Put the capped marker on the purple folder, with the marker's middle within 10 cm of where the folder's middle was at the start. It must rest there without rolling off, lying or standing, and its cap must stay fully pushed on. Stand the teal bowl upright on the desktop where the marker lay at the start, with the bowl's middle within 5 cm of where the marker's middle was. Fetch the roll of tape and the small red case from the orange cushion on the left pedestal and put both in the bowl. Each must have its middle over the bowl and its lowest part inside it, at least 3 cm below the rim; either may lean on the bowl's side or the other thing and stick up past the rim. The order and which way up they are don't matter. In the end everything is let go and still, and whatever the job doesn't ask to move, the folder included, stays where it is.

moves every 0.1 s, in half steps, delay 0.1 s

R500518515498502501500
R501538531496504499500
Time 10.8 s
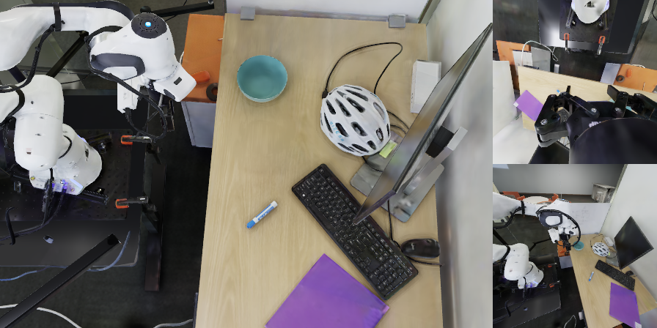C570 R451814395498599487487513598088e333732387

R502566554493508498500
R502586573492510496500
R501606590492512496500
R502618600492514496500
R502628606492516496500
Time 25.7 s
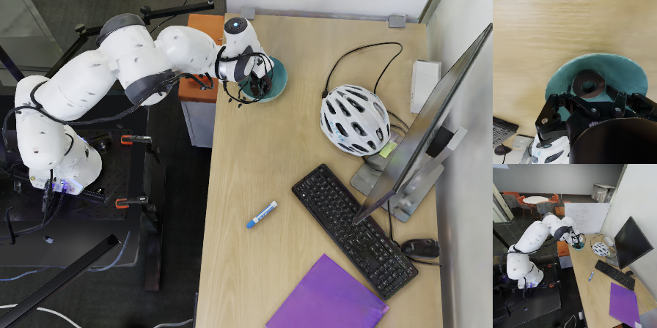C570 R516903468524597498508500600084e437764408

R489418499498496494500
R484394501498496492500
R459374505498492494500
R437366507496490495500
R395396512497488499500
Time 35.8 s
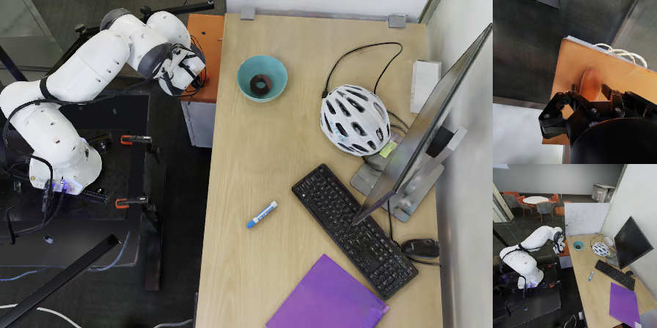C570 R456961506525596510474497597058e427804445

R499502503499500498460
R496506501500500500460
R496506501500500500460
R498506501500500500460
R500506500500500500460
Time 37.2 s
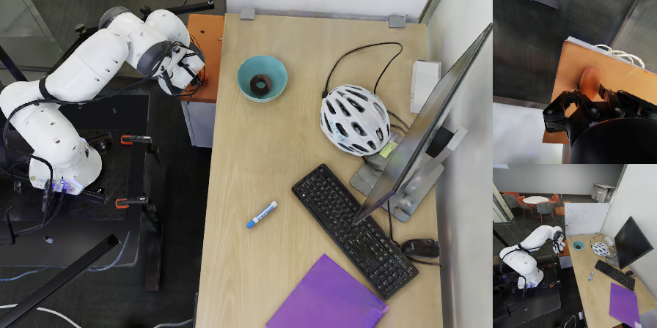C570 R454957505524596510473497596046e427798444

R505318450492490509490
R503304442492490507490
R500300435490490507490
R497300430487490504490
R495304426486490502490
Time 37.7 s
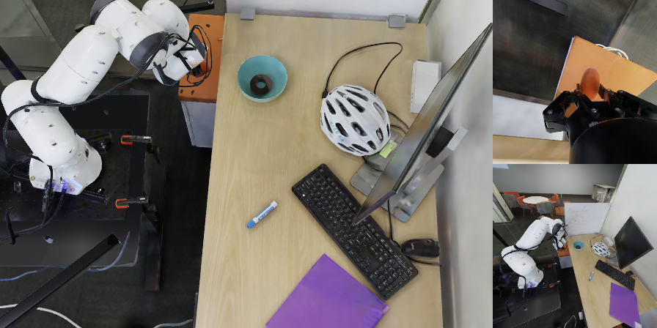C570 R458928500521597509469498595046e427774434

R500306422485490500490
R506310420487490498490
R526318416487490498490
R542324413488490495490
R569344413491488497490
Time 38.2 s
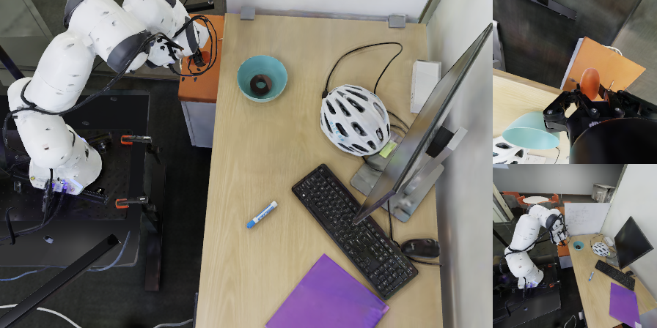C570 R463897491521598505465503594046e421751418

R588360413491488497490
R611392419494488500490
R626418426496488501490
R636450438501488504490
R646472449504488505490
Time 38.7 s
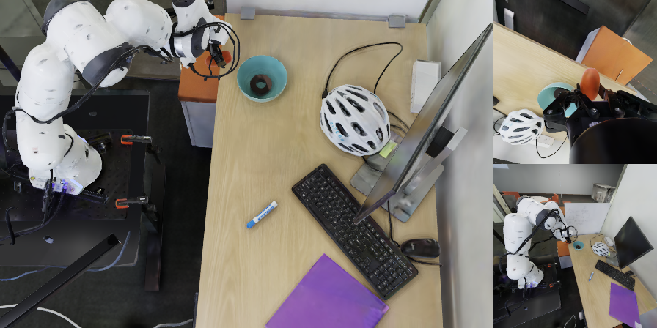C570 R482880478522597504461506592046e417741405

R638492466506488506490
R630508480507488510490
R611514492510490512490
R596514499510490512490
R565508507509492510490
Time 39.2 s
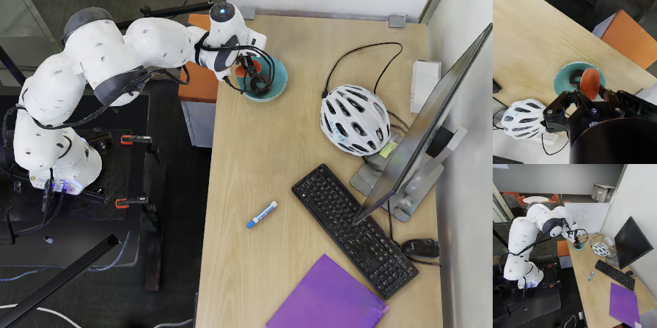C570 R507879468519598507457502590046e426747398

R538500513506494506490
R518494515504496505490
R509488514503496503490
R507486508
R508486506
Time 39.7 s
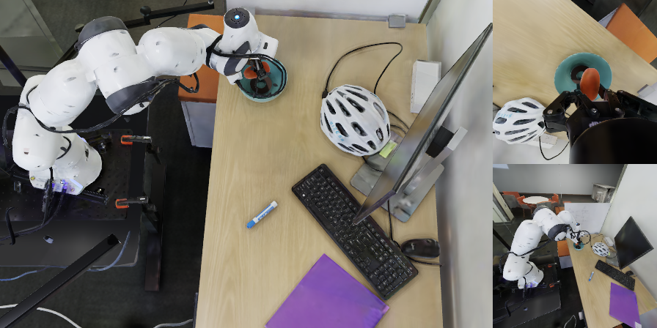C570 R511881469517598510455499590046e431751396

R507488502
R504492499
hold
hold
hold
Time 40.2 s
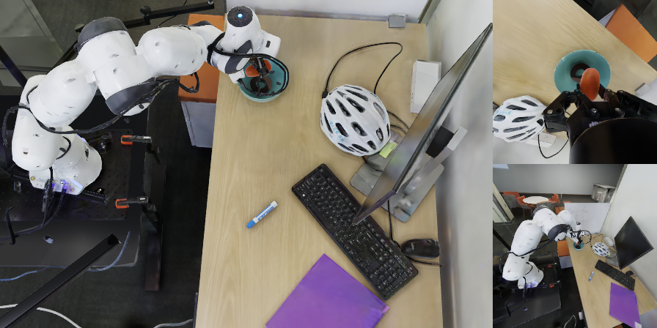C570 R512879469517598511454498589046e431751396

hold
hold
R503520497
R508538493
R514562491
R522580491
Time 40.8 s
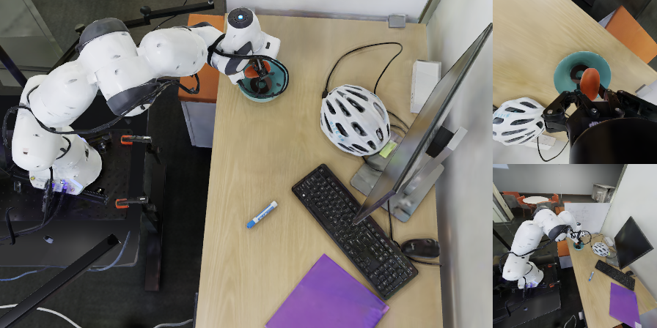C570 R512882469515598510455498589046e432752396

R524584497
R522584503
R519568508500498494490
R520554510500500494490
R519530508499500492490
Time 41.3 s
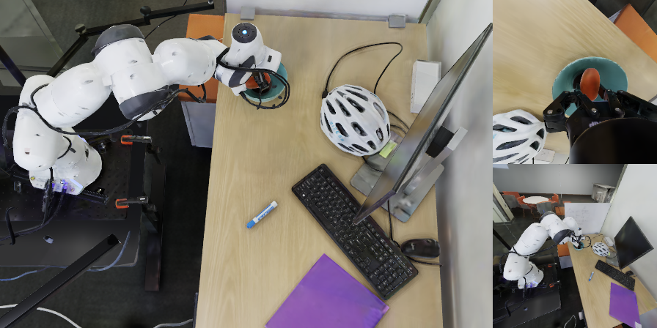C570 R512897467513599511454496589046e437760397

R519514507499500492490
R518504505499502492516
R516500503499502492516
R514500504499502492516
R513502502499502492511
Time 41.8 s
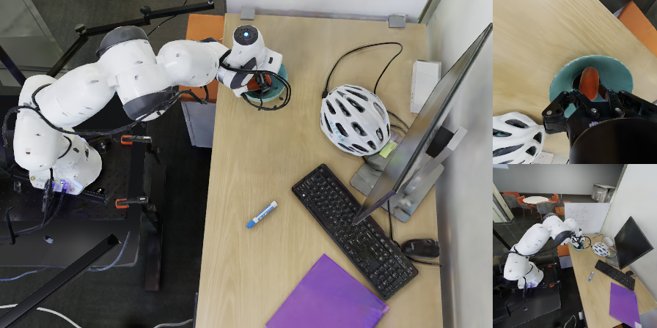C570 R513898468514599511454497589060e438762398

R509502501500502494500
R504502501
hold
hold
hold
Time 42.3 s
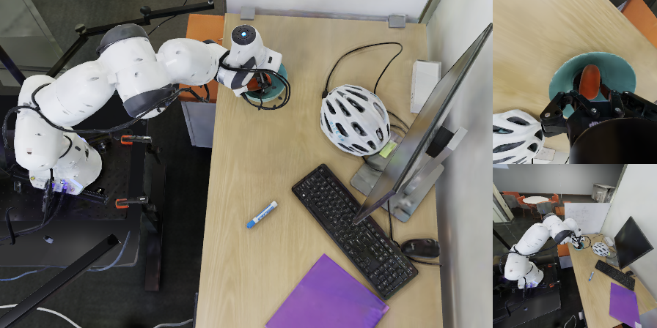C570 R515899468516598510455498589062e438762399

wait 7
R497474499500498500500
R495450497500496500500
R491412492501494497500
R486380483501492497500
R477378440499490498500
R469388396497488499500
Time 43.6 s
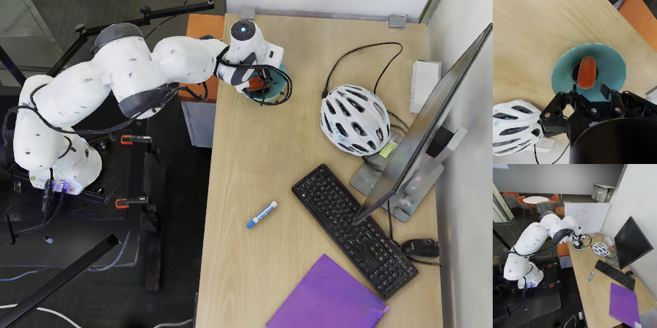C570 R517889469520597514453497588062e436758396

R465426356496488501500
R464458333498488501500
R465480331500488500500
R467490336501488497500
R469490344503488497494
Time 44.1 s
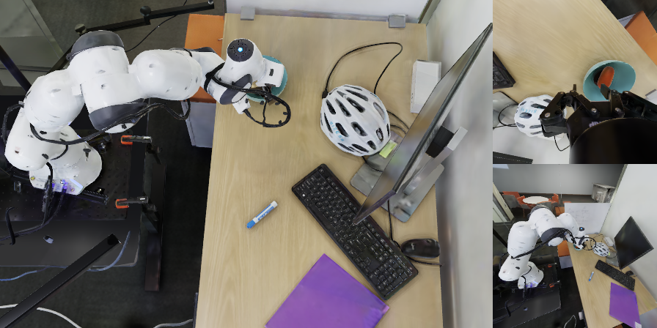C570 R516878443521597514448499586062e427747382

R470488348503486497494
R475486350503486497494
R477484350503486495500
R480484351505488494500
R480484353505488494500
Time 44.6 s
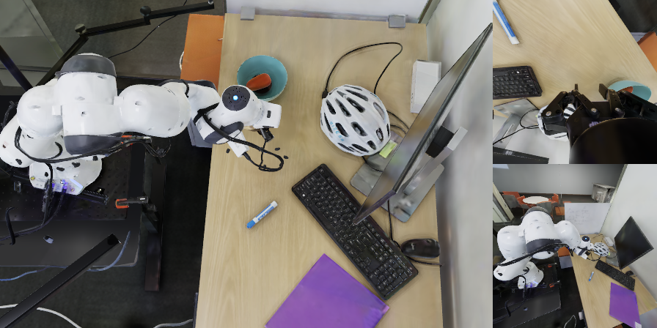C570 R515879412522596517443499582055e420744366

R483484354505488494500
R488486357504486492500
R489490361505486494500
R492494364507486496500
R494502368507486496494
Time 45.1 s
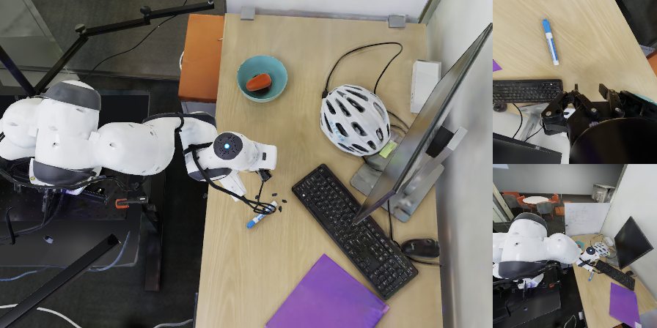C570 R512877378526595518438502579055e409745349

R500508368509486495494
R506522381509486495494
R510532392510486497500
R512536419510488497500
R515538434510488497500
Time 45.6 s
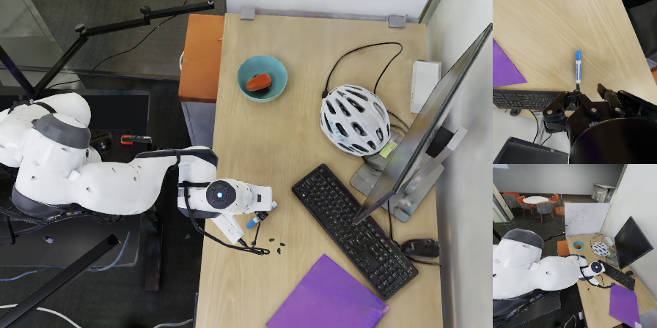C570 R511882353527594521434502575048e403750336

R513528462508490498500
R513514481506492498500
R511504494504494499500
R508498498
R506494498
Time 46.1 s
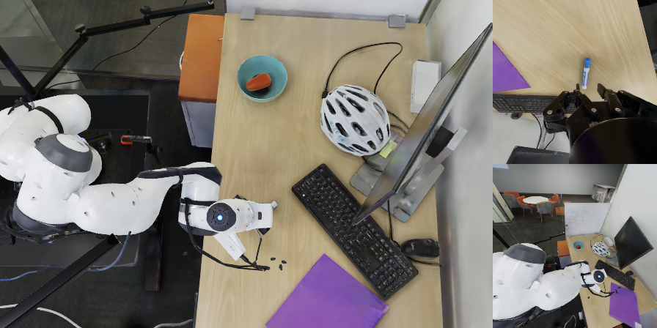C570 R512886349528593525433500574048e402756330

R505494496
R506494498
R504496501
R503496503
hold
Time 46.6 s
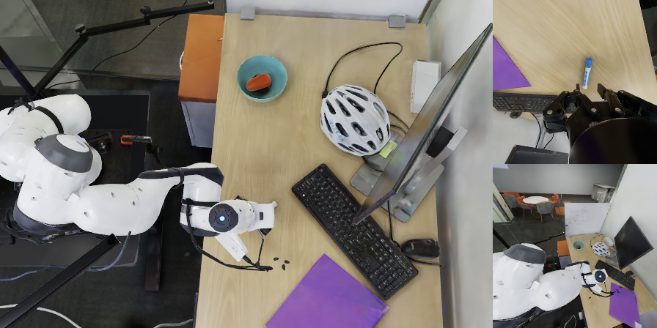C570 R512886348527593525431501572048e402756330

hold
hold
hold
hold
hold
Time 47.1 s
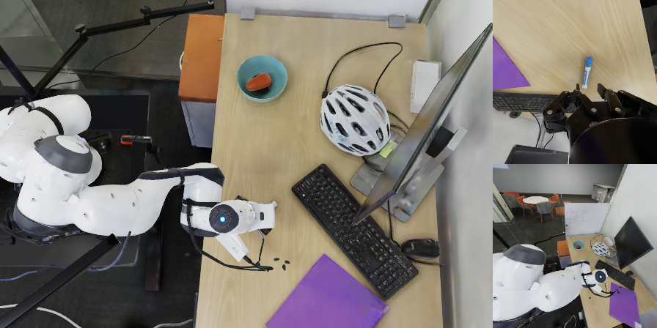C570 R513885348527593526431500572048e403757329

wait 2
R497524505498502501500
R497546509498506501500
R499568515498508501500
R506578519497510499500
R513580521497508499500
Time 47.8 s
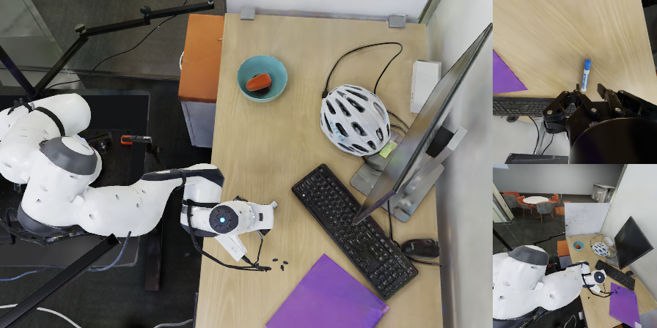C570 R511892350527593526432499574048e406760329

R520576517497506497500
R526564510497504497500
R528556504497504497500
R525538498495504497500
R519524494494504495500
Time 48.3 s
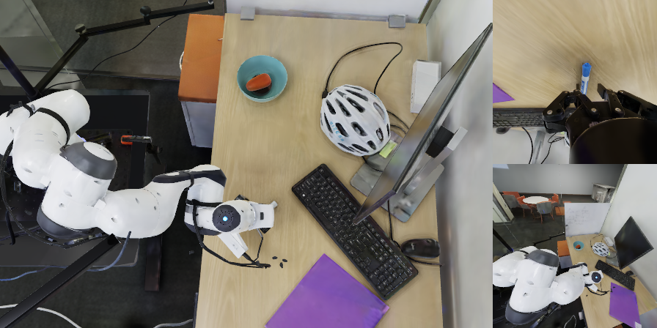C570 R513903354526593527433497574048e412765329

R515514493494504495500
R510508493494504495500
R508506493495502497500
R508506493495502497500
R507506496
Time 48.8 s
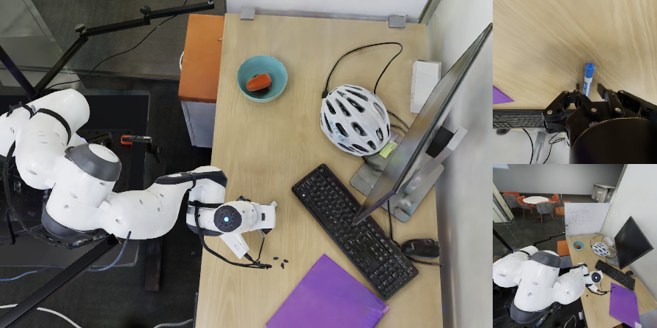C570 R514904353527593526433499575048e414767329

R506504498
hold
hold
hold
hold
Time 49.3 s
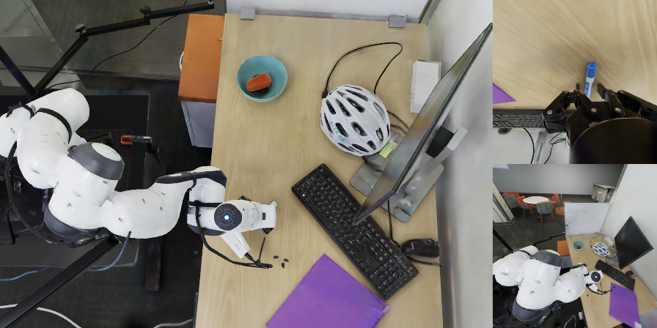C570 R515905353528593525434500575048e415768330

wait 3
R498500501500500500460
R498500501500500500460
R498500501500500500460
R498500501500500500464
R498500501500500500473
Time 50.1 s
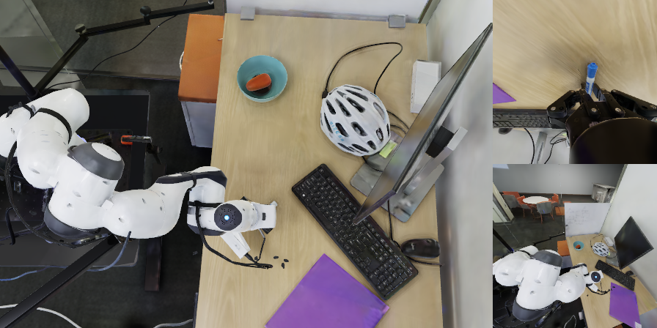C570 R515905353528593525434500575022e415768330

R496500501500500500483
R496500501500500500484
R496500501500500500484
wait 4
R501478496500510500490
R503456489501518502490
R510426474499530503490
R518398457499540503490
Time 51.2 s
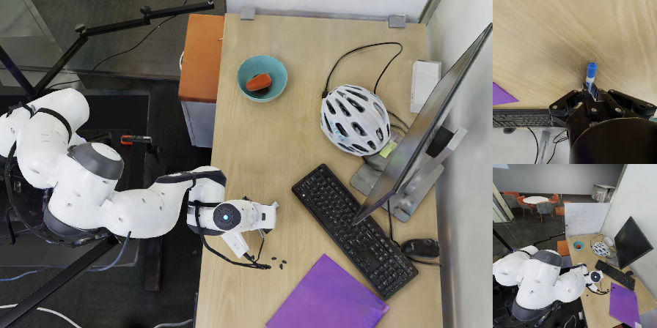C570 R516904352530592524438500578016e415766330

R532392429498550501490
R542398409499554503490
R551428391499558503490
R562458377499560503490
R571480373499560504490
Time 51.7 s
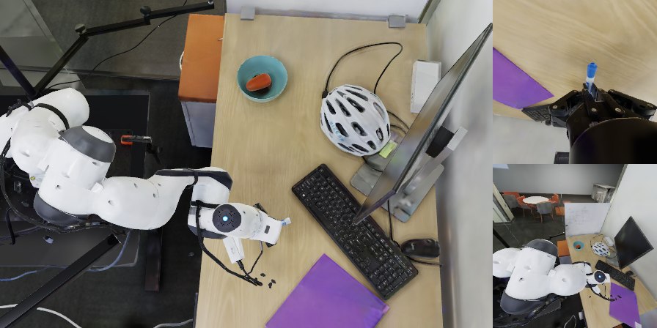C570 R523889337537592513466500594016e413758335

R580492374499560504490
R586496376501560504490
R591502377503560503490
R593506376504560501490
R594510374504560501490
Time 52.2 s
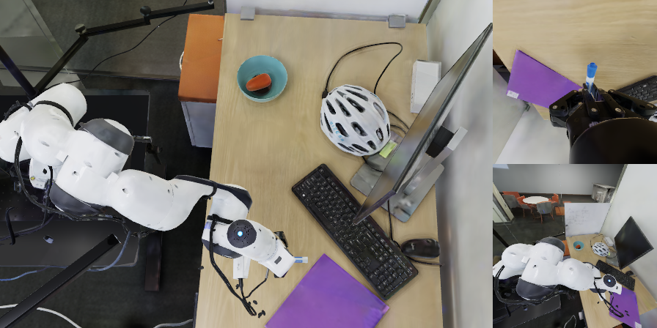C570 R535887311538592496505502600016e421762341

R593514376505560503490
R593516378505558503490
R588526394504552501490
R582538407504546501490
R566558431504530501490
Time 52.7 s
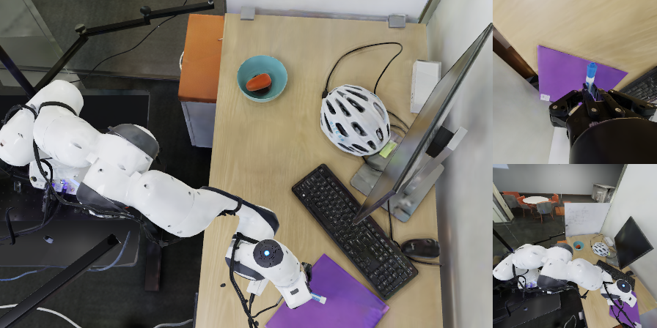C570 R548888286533592482544502590016e432776343

R557572448504518501490
R544576467504508501490
R535574478504504501490
R526560490
R522546497
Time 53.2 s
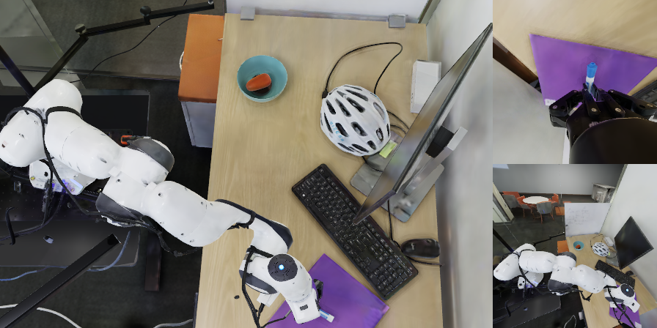C570 R553900278532592479550502587016e437792342

R517528501
R514514504
R510506505505500503520
R506504506505500503520
R505504509505500503520
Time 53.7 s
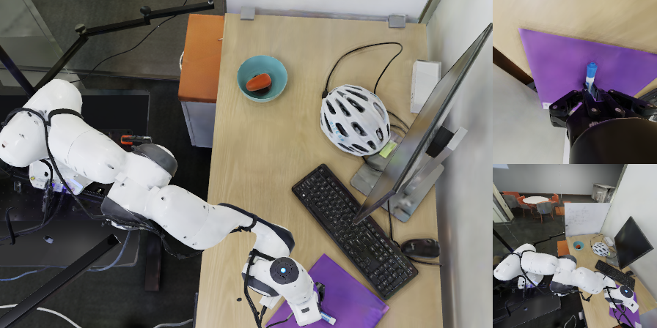C570 R555902277533592479550502586020e438799342

R502506508505500503512
R502506506
R501506502
hold
hold
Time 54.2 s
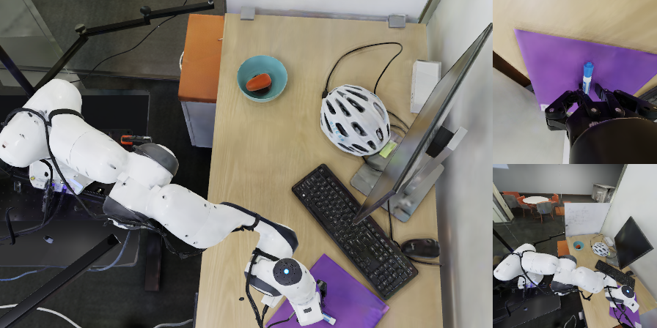C570 R556903278532593481551500586036e438800343

hold
hold
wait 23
R495474504
R489452506503500501500
R482420516505500503500
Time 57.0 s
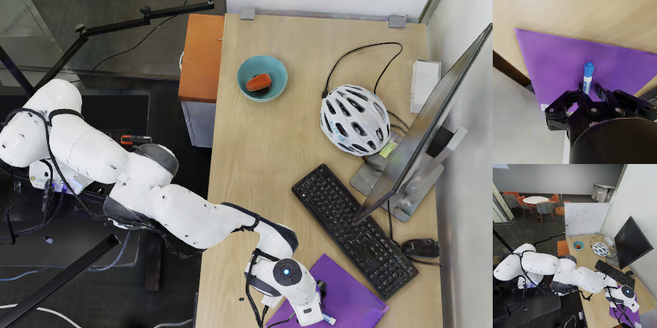C570 R556901278532593481551501586036e438797343

R473398527508500504500
R461400567510502505500
R449408602513502506500
R439442637513502508500
R434468655511502509500
